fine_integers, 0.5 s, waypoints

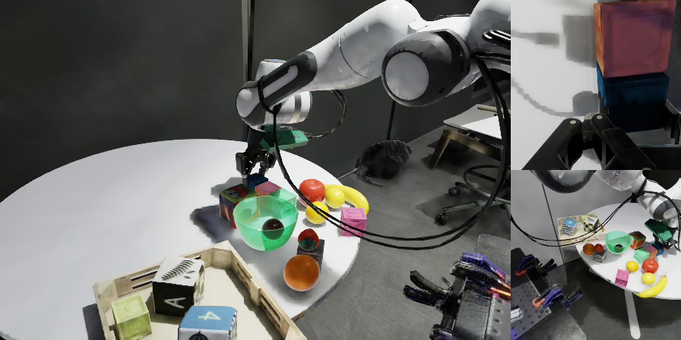R 773 -248 49, 16 5 -99, 33 94 10, 52. Camera 211 578 566, 50 -75 -44, -83 -56 0
77251,-24798,4913,5105,29425,1110,5185

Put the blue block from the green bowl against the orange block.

77214,-24923,4839,5089,29420,1024,6736
